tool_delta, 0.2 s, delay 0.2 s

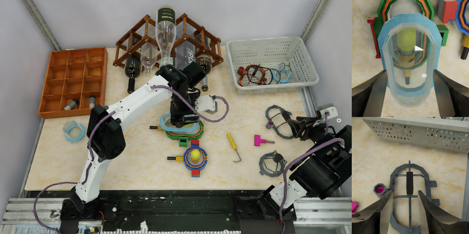R 410 860 457, -36 17 92, 93 8 35, 34. L -14 843 462, 24 97 -2, -5 -1 -100, 63. Camera 957, -3 87 48, 100 4 0

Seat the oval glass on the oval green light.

R500500500500500500499 L512493517500501503459
